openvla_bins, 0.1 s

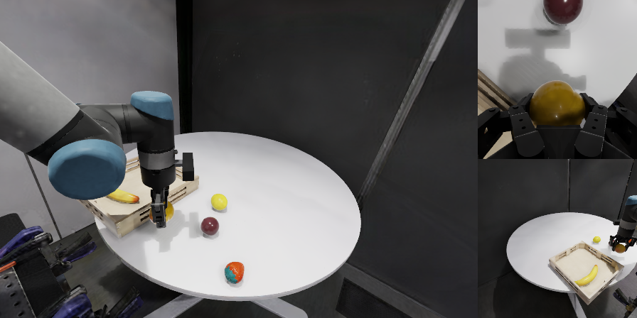R -198 143 535, -11 88 46, 23 47 -85, 54. Camera 472, 11 -88 -46

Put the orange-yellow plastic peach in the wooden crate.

122 115 139 128 128 128 45
